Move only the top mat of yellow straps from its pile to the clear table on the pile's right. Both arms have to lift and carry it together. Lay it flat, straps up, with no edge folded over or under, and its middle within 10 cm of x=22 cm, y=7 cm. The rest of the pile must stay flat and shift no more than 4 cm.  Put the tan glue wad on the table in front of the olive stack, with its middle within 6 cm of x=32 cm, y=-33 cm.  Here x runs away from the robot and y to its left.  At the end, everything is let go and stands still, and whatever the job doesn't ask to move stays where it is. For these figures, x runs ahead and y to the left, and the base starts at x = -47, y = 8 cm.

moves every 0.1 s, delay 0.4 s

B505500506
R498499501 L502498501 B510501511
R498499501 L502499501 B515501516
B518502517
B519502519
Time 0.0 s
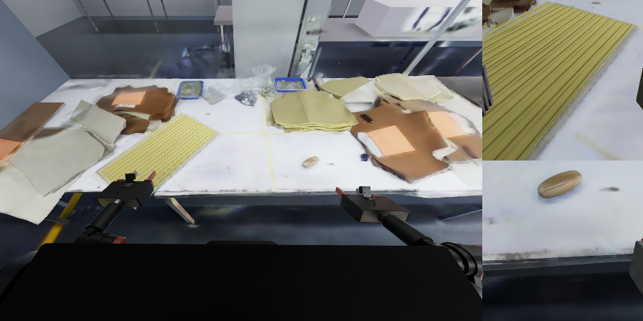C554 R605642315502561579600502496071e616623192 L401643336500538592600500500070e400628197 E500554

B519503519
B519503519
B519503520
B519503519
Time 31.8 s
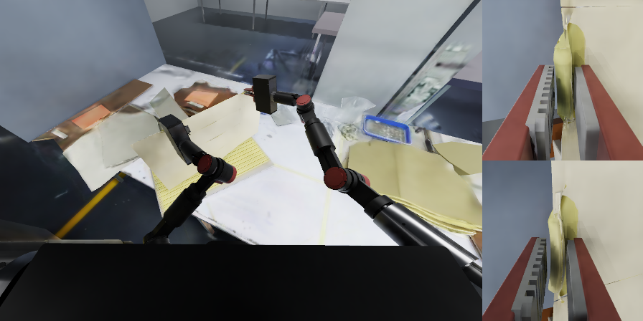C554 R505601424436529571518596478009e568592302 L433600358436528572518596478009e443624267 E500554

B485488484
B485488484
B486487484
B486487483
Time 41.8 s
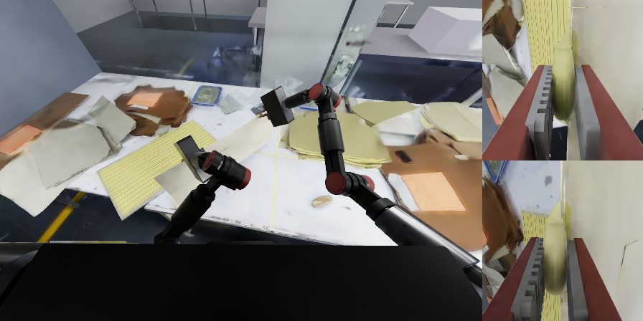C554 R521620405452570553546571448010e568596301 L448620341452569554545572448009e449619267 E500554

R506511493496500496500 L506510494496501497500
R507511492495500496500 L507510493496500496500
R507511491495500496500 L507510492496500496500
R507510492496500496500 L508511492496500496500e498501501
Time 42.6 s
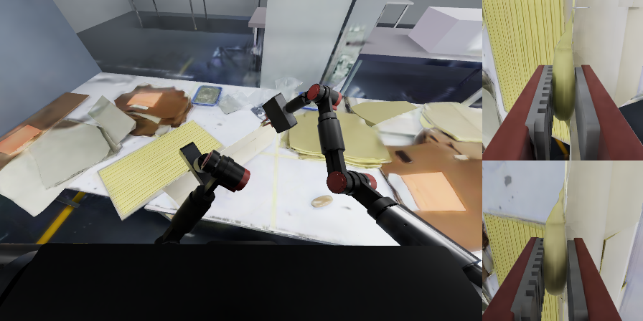C554 R527629399460580544553560440010e569596302 L453629335460580545553560440009e450619265 E500554

R507510492496500496500e496498499 L508510492496500496500
R508510491496500496500e496499499 L508510492496500496500e497501502
R507510490496499496500 L508510492496500496500e495502504
R507510491496499496500 L507510492496500497500
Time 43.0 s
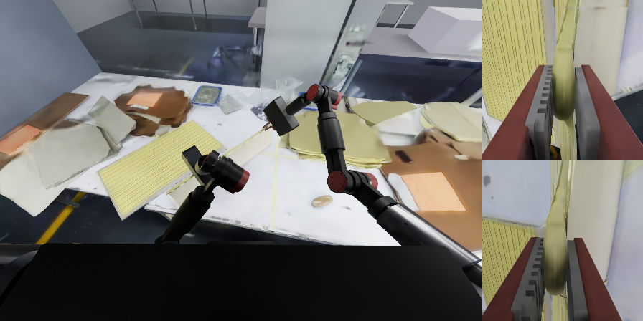C554 R529633396464585539556553436010e569595302 L456633332464584541555554437009e450620265 E500554

R507510491495500496500 L508510492496500497500
R507510491495500496500 L508509492496500496500
R507509492496500497500 L507509492496500496500
R508510491496500497500 L508510492496500497500e496502501
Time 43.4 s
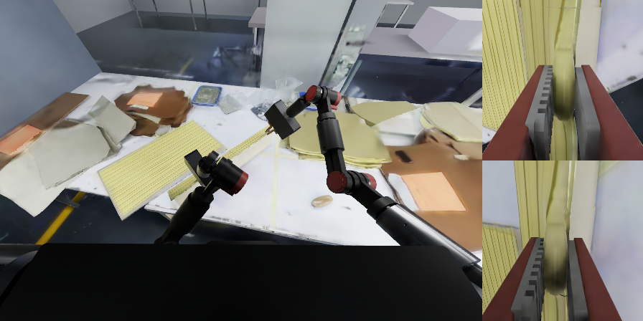C554 R532637393469589534559546434010e569595302 L459637328469588535558547434009e450620264 E500554

R508511491496500496500 L508510492496500497500e495503502
R508510491496500496500 L507510492496501497500
R507510491496500497500 L508510492497500496500
R507510490496500497500 L508510491497500496500
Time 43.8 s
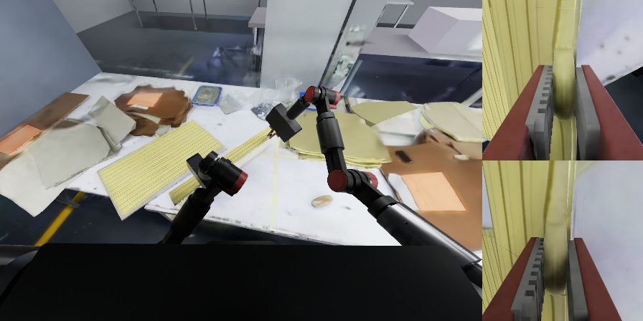C554 R535641390473592529561540431010e569595303 L462641325474592530561540431009e451620262 E500554

R508510490496500496500 L508510491496500497500
R507509492497499497500 L507508493496500497500e496502502
R506509492497499497500 L507508493497500497500e494503503
R507510492497500497500 L506509493497501498500
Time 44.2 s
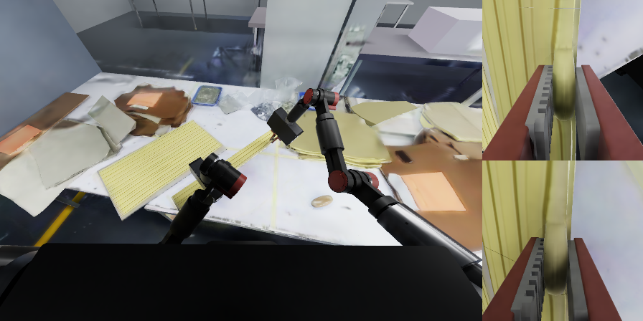C554 R538645386478595524562533429010e570595303 L465645321478594525562533429009e450621262 E500554

R508510491497500497500 L507510492497501497500
R508510491496500497500 L508510492497500497500
R507510491496500497500 L508510491497500497500
R507510491497500497500e496502497 L508510491497500497500e494504500
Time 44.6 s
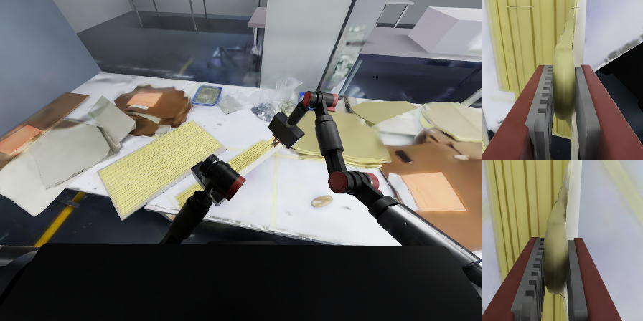C554 R541649383482596519564527428010e570596302 L468649318482596520564527428009e449622261 E500554

R508510491497499497500e496502497 L508510492496500497500e493504502
R507510491496499497500 L507510493496501498500
R507510491497500497500 L508510492497501497500
R507510491497500497500 L508510491498500497500
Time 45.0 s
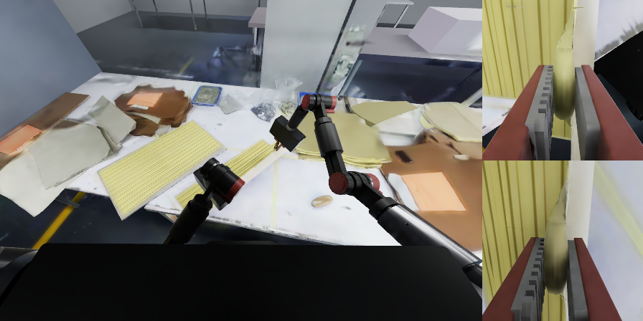C554 R544653379486598515565521426010e570597302 L471653315487598516565521427009e449623258 E500554

R507510491497500497500 L508510491497500498500
R508510491497500497500 L507510492497500498500e495503500
R508509491497500498500 L508509492497500497500e493504501
R508510490497500498500 L507509492497501497500
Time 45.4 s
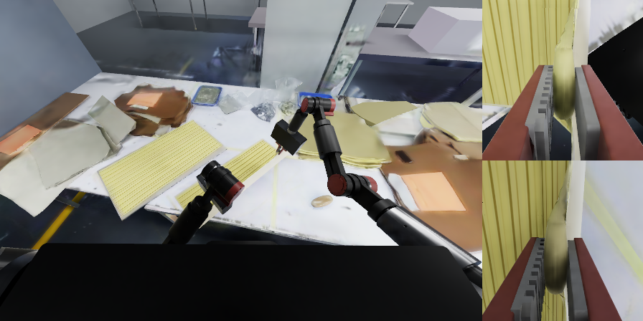C554 R547657376490599511566515426010e570598301 L474657311490599511566515426009e448624258 E500554

R507510490497500497500 L507510492497501497500
R507510491497499497500 L508510491497500498500
R508509491497499498500 L508509491498500498500
R508509490497500498500 L508509491498500498500e495503498
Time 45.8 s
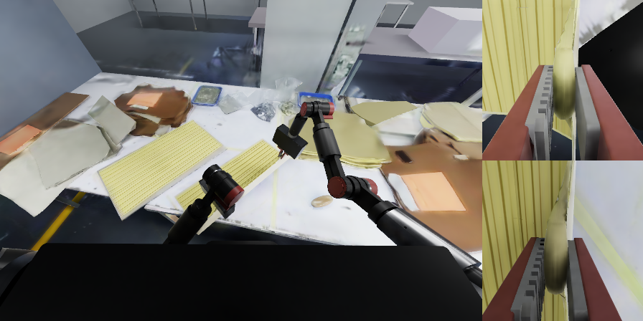C554 R551661372493600507566510425010e570600300 L477661308494600507566509426009e446625256 E500554

R508509490497500498500 L508509491498500498500e494504499
R508509490497500498500 L508509492498500498500
R508509491498500498500 L509509491498500498500
R508510490498499497500 L508509491498500498500
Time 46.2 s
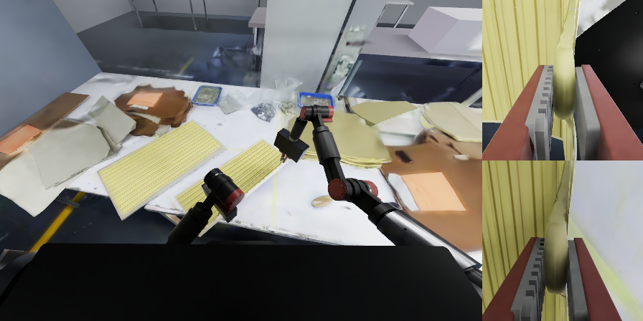C554 R554665369496600503566504425010e571601299 L480664304497600504566504425009e446626254 E500554

R508509490497499497500 L508509491497500498500
R507508491497500498500 L508509491497500498500
R507510491 L508510492
R507512492498500499500 L507511492499500498500e494504498
